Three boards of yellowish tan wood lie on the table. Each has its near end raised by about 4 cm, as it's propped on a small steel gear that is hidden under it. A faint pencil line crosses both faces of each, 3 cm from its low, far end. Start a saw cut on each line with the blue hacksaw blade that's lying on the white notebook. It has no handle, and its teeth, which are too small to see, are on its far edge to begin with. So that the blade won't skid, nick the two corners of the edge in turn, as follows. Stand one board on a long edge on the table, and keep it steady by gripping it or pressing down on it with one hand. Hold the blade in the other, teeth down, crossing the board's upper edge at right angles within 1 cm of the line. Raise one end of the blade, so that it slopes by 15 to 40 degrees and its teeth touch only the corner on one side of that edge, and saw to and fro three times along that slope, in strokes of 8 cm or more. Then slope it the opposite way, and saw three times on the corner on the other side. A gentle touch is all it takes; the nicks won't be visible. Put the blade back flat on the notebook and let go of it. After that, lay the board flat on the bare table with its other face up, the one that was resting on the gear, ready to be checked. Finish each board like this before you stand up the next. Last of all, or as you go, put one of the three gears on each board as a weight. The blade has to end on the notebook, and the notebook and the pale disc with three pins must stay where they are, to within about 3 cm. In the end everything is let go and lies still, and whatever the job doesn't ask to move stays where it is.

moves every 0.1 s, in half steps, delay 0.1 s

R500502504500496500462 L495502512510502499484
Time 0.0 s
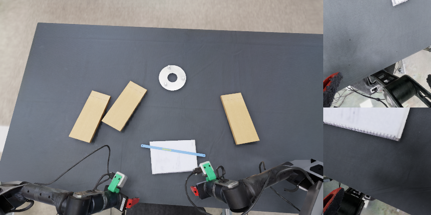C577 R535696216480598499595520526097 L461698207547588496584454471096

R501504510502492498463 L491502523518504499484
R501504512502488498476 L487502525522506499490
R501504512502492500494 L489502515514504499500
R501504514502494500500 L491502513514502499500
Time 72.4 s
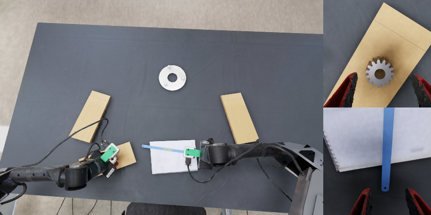C577 R538706246495600501514500599038 L441700242519597518576498435060

L475464510497480484521
L469478512495474480512
L465486510493470476500
L459492513490466475500
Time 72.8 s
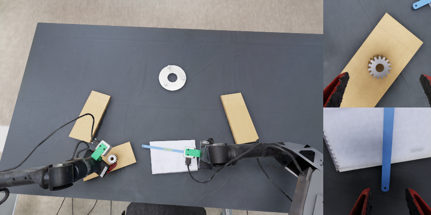C577 R538706246495600501514500599038 L438693243532593518583482447080

L457496511490464475500
L456498509492464474500
L456500505492466474500
L456504501490466475500
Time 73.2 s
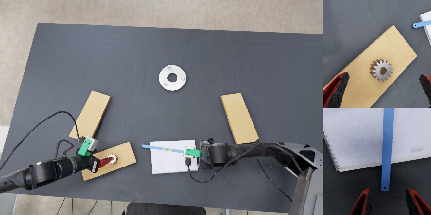C577 R538706246495600501514500599038 L434691246544587522586465463080

L456506503490466475500
L458508501490466475500
L458510501490466475500
L460510500490466475500
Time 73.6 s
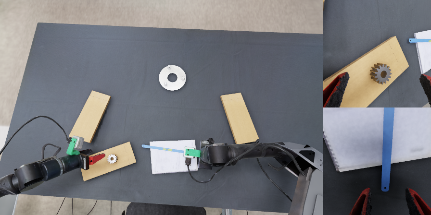C577 R538706246495600501514500599038 L429690248556577530583447482080

L460512500490466475500
L460514500492468472500
L458516499492468474500
L458518499492468474500
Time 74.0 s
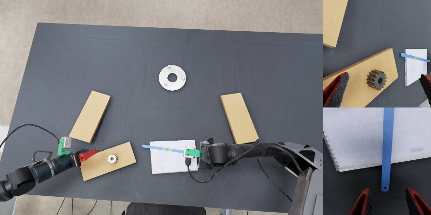C577 R538706246495600501514500599038 L422690251564565542570429502080

L460518498494468474500
L460522498494466474500
L462524496494468474500
L462526496496468474500
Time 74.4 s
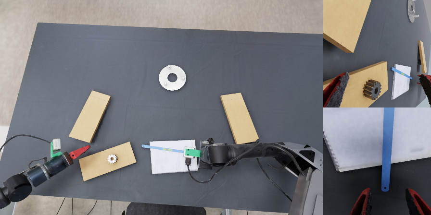C577 R538706246495600501514500599038 L417691253565553554555418515080

L462526496499470476500
L462530496499470476500
L466530496498468474500
L472532496499470476500
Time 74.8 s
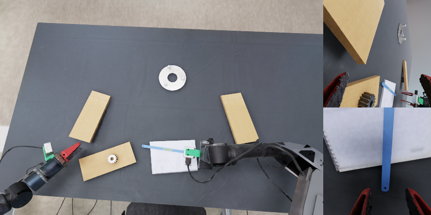C577 R538706246495600501514500599038 L408692256559538572532408522080

L480532493499476480500
L486526493499482484500
L488522495499484488500
L490520495499486490500
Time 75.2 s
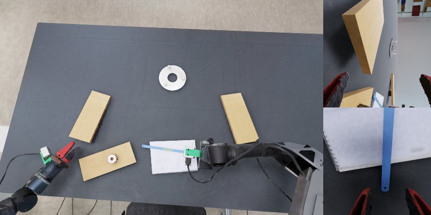C577 R538706246495600501514500599038 L404695256552531580519405524080

L490520495499488490500
L490518495499488490500
L488518497499486490500
L494516494500490492500
